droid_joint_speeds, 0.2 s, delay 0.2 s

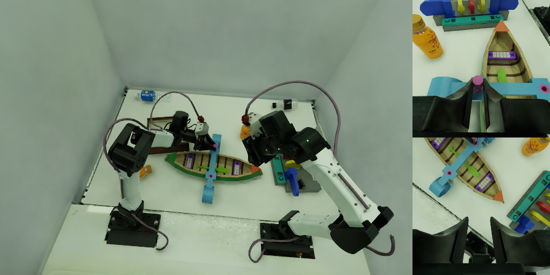R joints 40 69 85 -71 0 0, 197 -136 275, 43 37 -83, 65 -76 0, 37. L joints -22 110 57 21 69 30, 331 6 109, -7 -98 -18, -100 7 2, 15. Camera -195 21 944, 56 2 -83, 7 -100 2

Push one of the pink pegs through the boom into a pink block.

[0.00, 0.00, 0.00, 0.00, 0.00, 0.00, 0.57, 0.00, 0.01, 0.00, 0.01, 0.00, 0.00, 1.00]
